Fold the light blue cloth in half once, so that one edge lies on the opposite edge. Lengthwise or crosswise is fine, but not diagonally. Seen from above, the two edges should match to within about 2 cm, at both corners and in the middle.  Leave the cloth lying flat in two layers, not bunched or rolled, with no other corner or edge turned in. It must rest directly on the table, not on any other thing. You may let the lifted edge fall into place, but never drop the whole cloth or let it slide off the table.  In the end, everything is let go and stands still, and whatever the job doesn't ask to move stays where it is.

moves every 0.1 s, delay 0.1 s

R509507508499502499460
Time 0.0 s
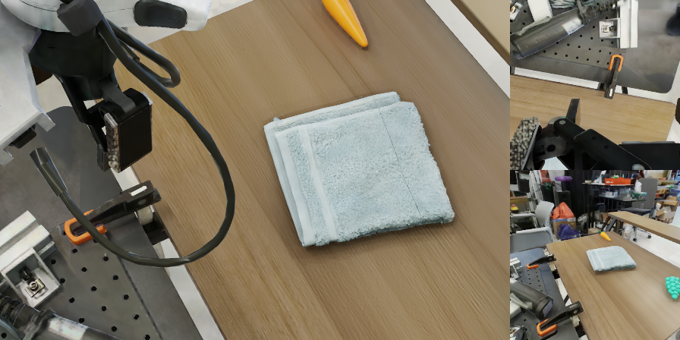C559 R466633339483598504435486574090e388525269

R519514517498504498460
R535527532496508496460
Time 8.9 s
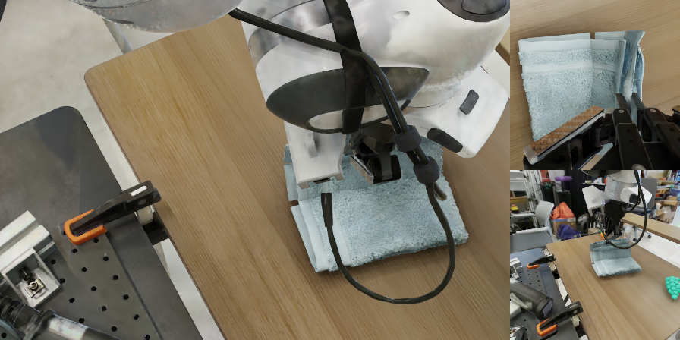C559 R527679363489595528480470593009e460538299

R505493479513499498491
R505495480513499498491
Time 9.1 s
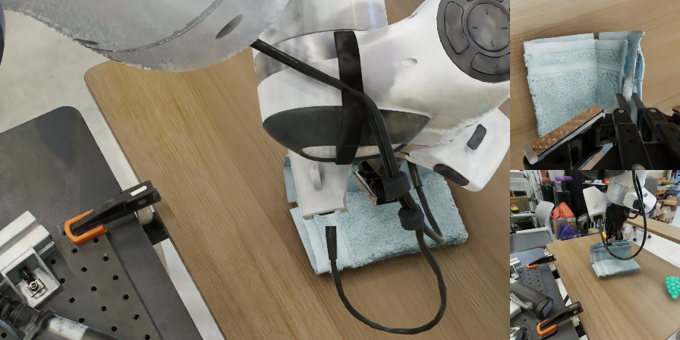C559 R527679360488594533481465592009e461538296

R506498481513499498491
R506500482513499499491
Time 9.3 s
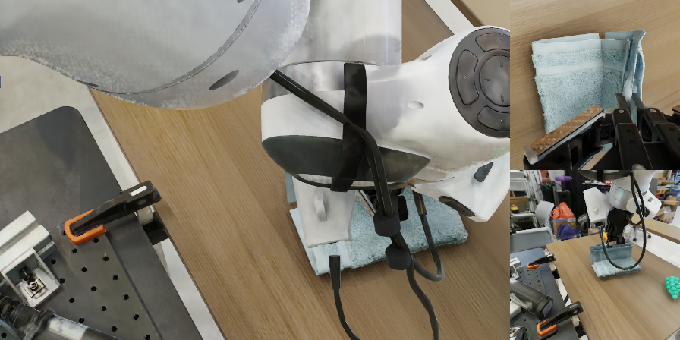C559 R528680356487591540481458589009e462539291

R506502482513499499491
R506503482513499500491
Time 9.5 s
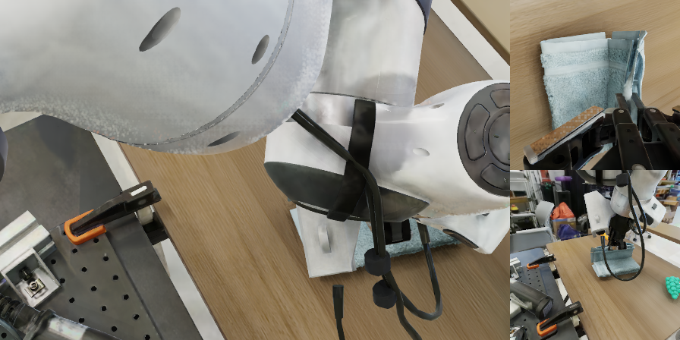C559 R529681352487588546482453586009e464540287

R506503482513499500491
R507504483512498501491
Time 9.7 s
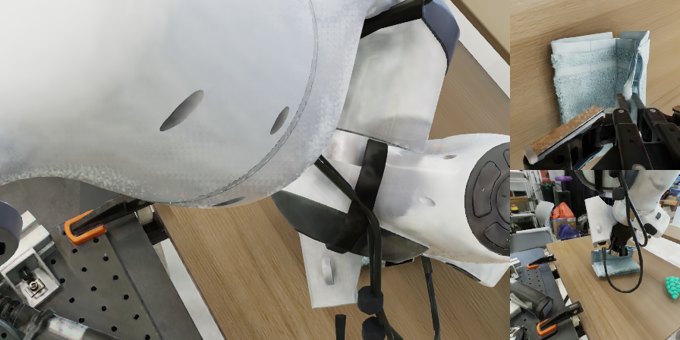C559 R529683349486585551483448583009e465542283

R508505484512498501491
R509507487512498500491
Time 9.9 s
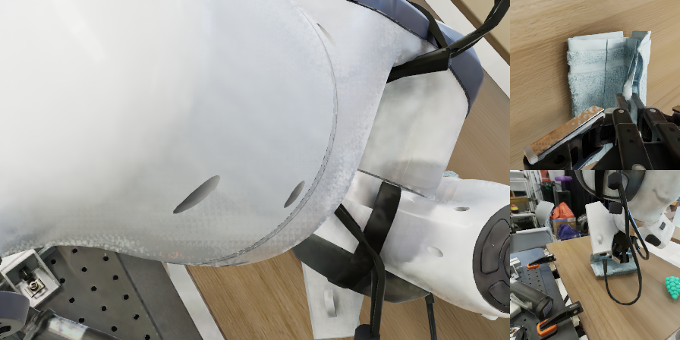C559 R529684346485583554483445582009e467543280

R510507490512499500491
R511507492512499500491
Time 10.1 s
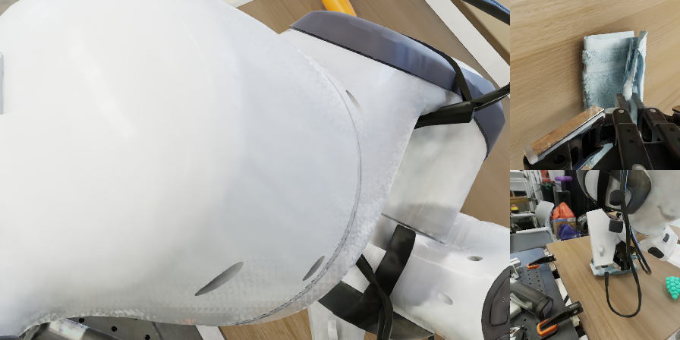C559 R529687343484580558484440578009e469546276

R511507494511499499491
R511502497508500498491
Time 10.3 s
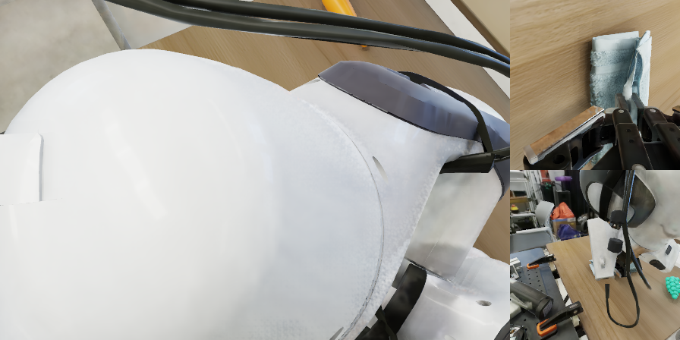C559 R529689341483577561485436576009e470548274

R511499499505500498491
R510497500502500497491
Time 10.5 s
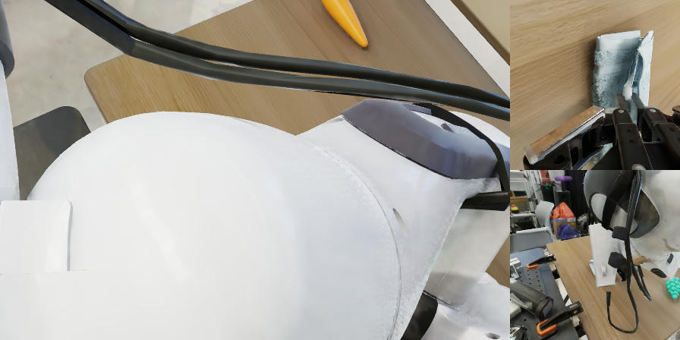C559 R530690341482574565485433573009e472550271

R509496500501500497491
R509496500501500497491
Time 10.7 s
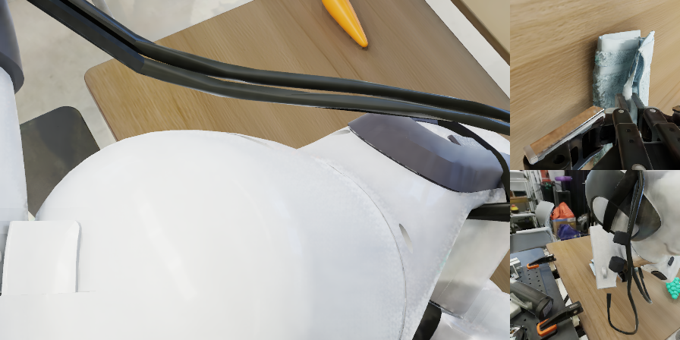C559 R530690341482574565485432572009e472551271

R509496500501500497491
R508496500501500497491
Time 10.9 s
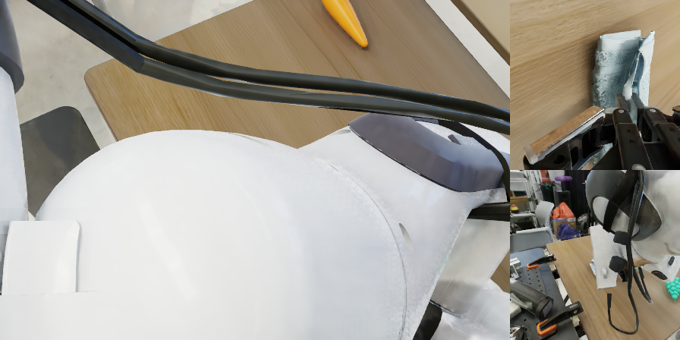C559 R530690341482574565485432572009e472551271

R506497500
R504498500
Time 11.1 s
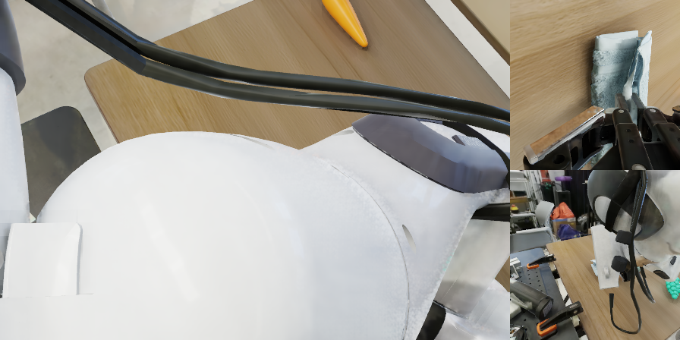C559 R531689341483573566484432572009e472551271

R502498500
hold
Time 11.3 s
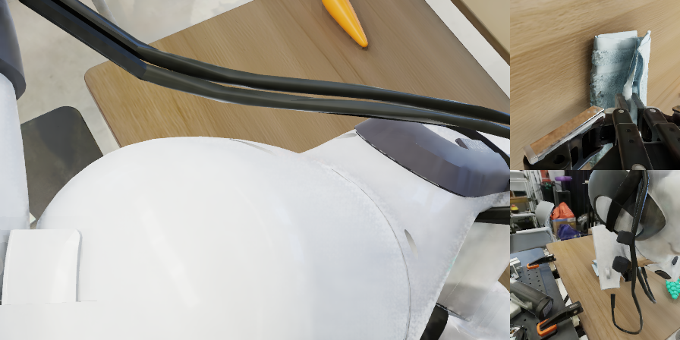C559 R532689341483573566483432571009e472551270

hold
hold
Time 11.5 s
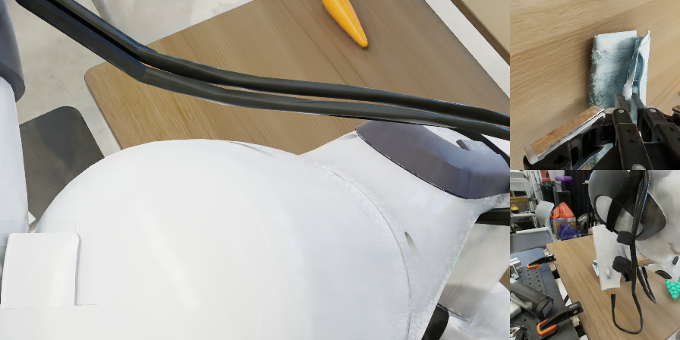C559 R532689341484573566483432571009e472551270

hold
hold
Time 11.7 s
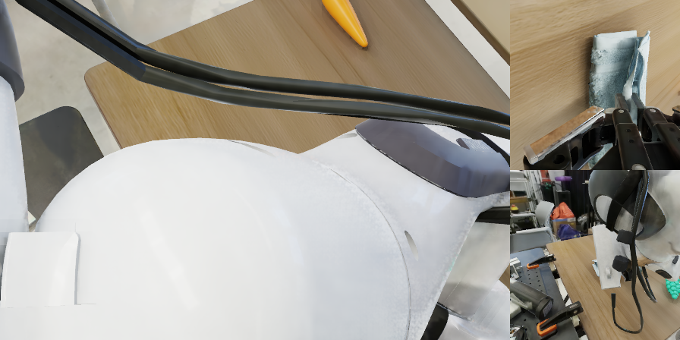C559 R532689341484573566483432571009e472551270

hold
hold
R498500499499500500515
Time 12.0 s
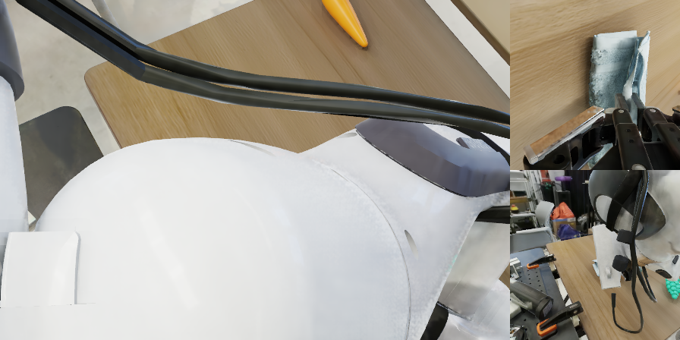C559 R532689341484573566483432571009e472551270

R498500498499500500515
R499499496499500500516
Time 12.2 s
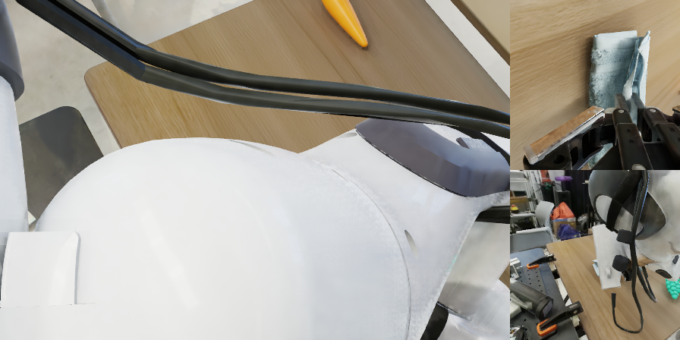C559 R532689341484573566483432571013e472551270

R499498494499500500508
R500493488496500500509
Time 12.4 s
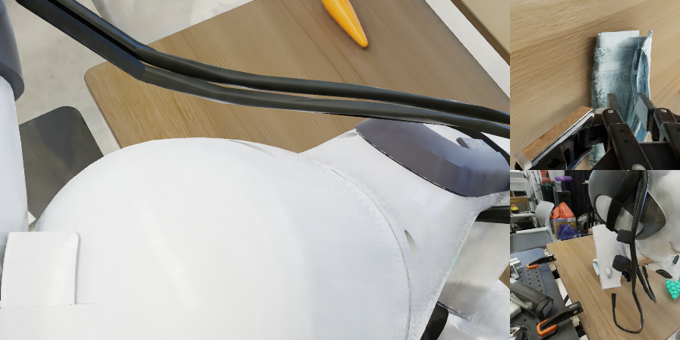C559 R533689341484573566483432571025e472551270

R502489482494500499509
R502476477488499498534
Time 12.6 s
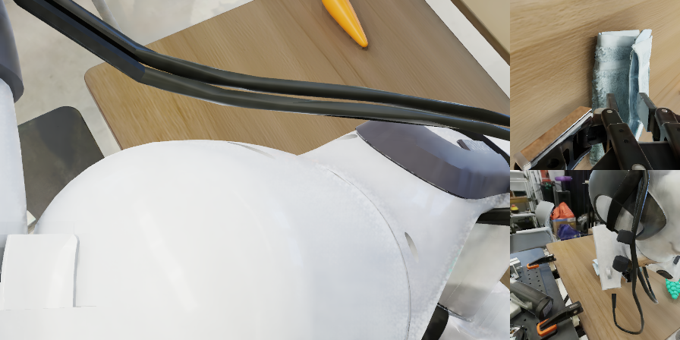C559 R533689340485574566483432572030e472551270

R502465473482499497526
R498453476477499497540
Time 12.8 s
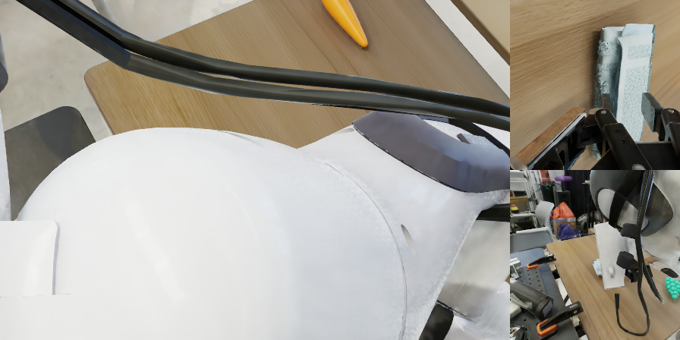C559 R535687338486576564482435574040e470549271

R495444481474499496540
R491444487474500496537
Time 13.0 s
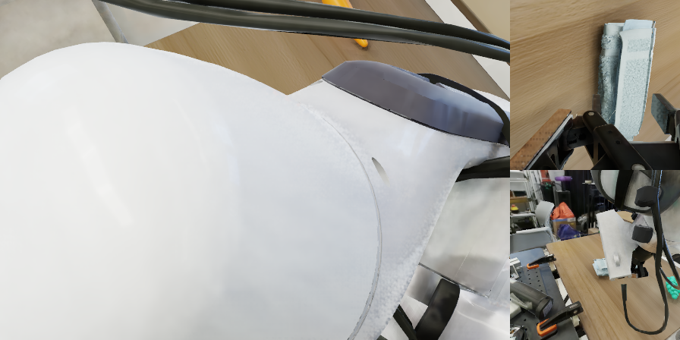C559 R537680335488583554480444581062e465542276

R488448490475500496528
R487460490480501497519
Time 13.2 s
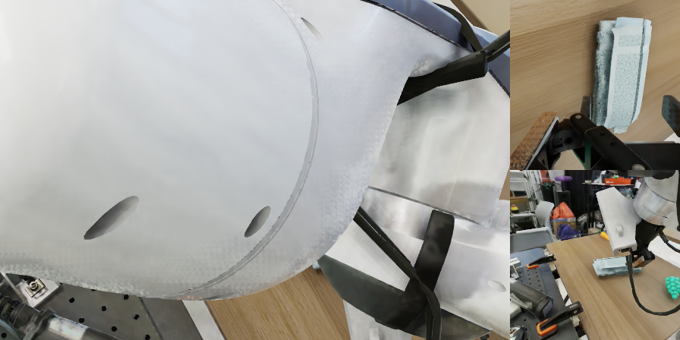C559 R537672336490589545478454586079e458536281

R488472489485501499511
R489485487490501500500
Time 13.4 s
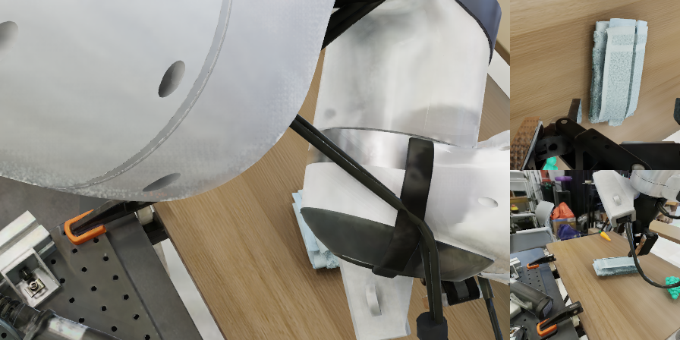C559 R536666336492592538477461589090e453532285

R491494486493501501500
R492499487495501502500
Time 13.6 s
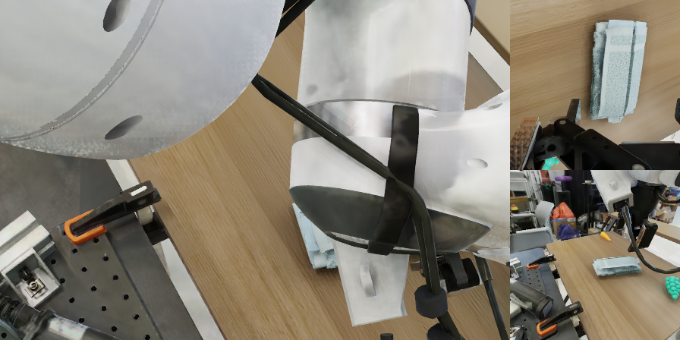C559 R536665335493593536477464590090e451531286

R493500489496500502500
R494499491496500502500
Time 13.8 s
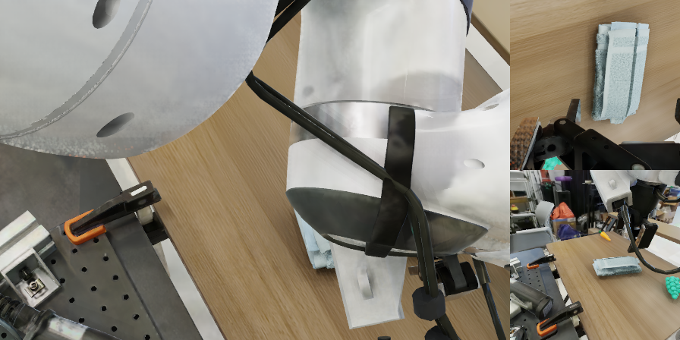C559 R535665335493593535478464591090e451531286

R494498492496500502500
R494497494497500502500
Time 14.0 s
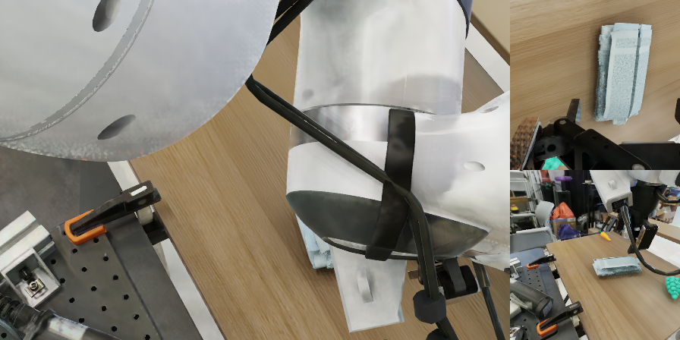C559 R535665334493594534478465591090e451531286

R494497496
R496497498
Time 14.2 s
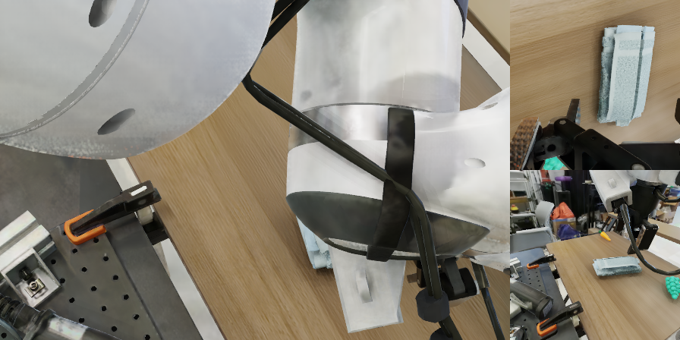C559 R535665333492594533478466592090e450530286

R497498499
hold
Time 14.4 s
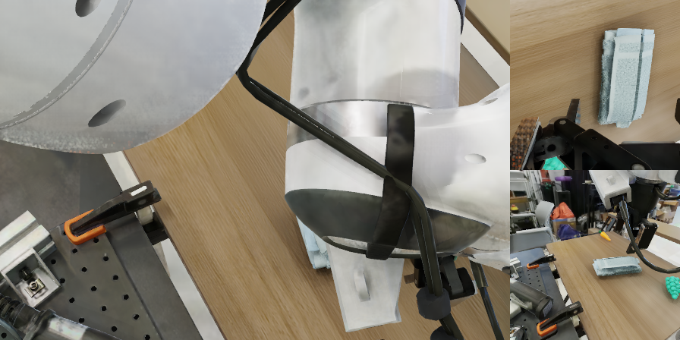C559 R534665333492594532478467592090e450530287

hold
hold
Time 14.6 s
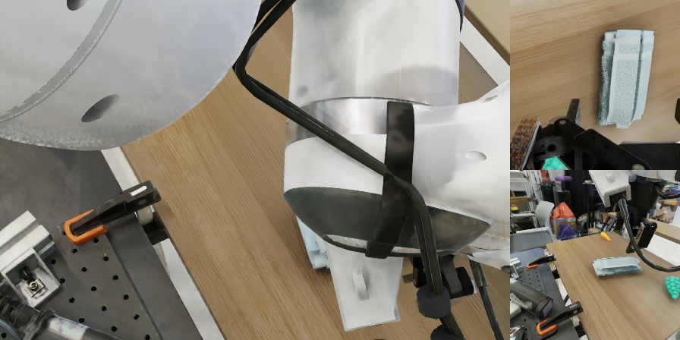C559 R534664333492594532478467592090e449530287

hold
hold
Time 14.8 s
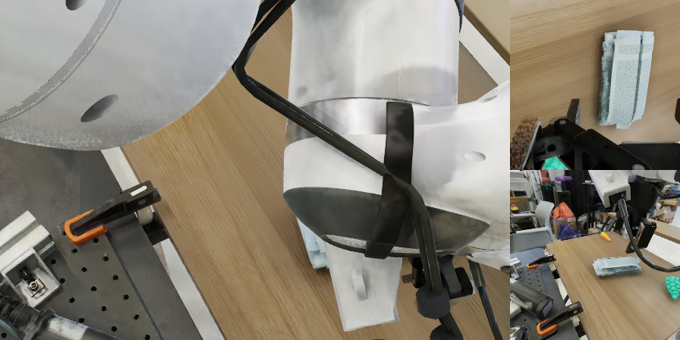C559 R534664333491594532478467592090e449530287

hold
hold
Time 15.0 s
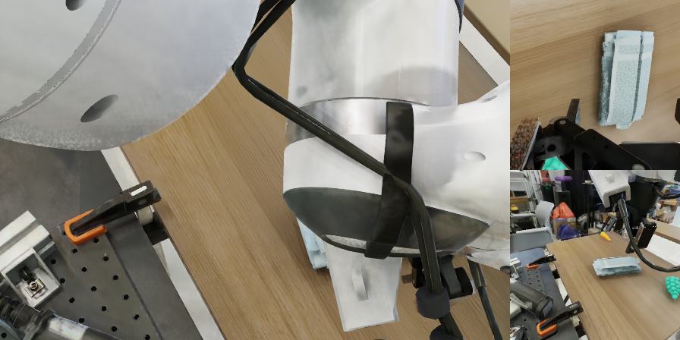C559 R534664333491594532478467592090e449530287

hold
hold
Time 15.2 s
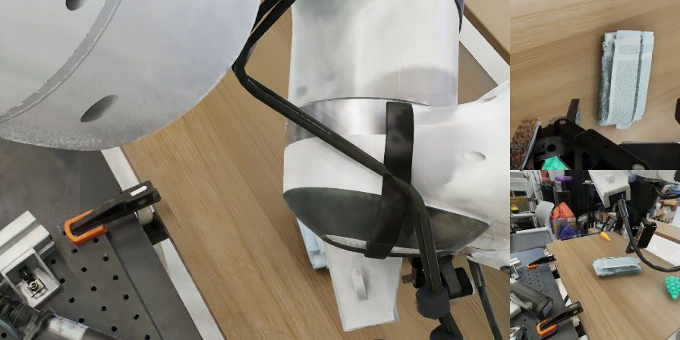C559 R534664333491594532478467592090e449530287

hold
hold
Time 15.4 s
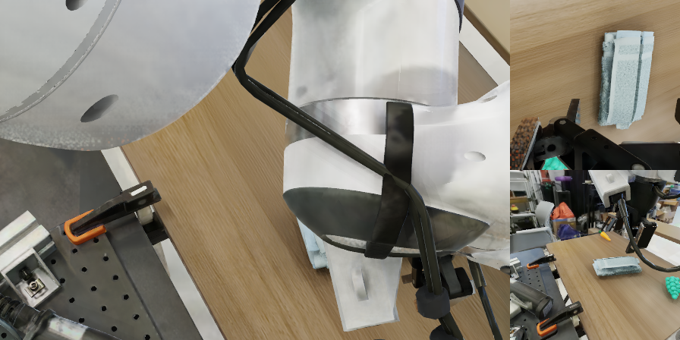C559 R534664333491594532478467592090e449530287

hold
hold
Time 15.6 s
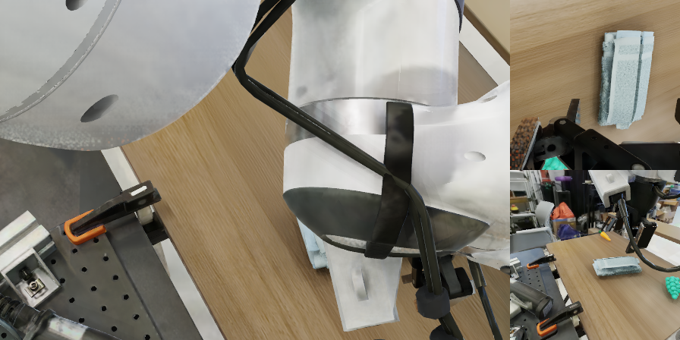C559 R534664333491594532478467592090e449530287

hold
hold
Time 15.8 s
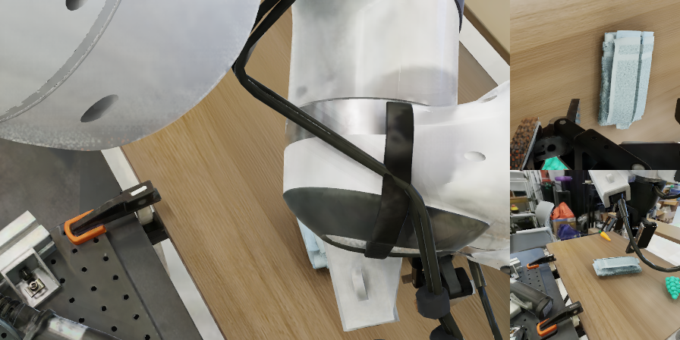C559 R534664333491594532478467592090e449530287

done
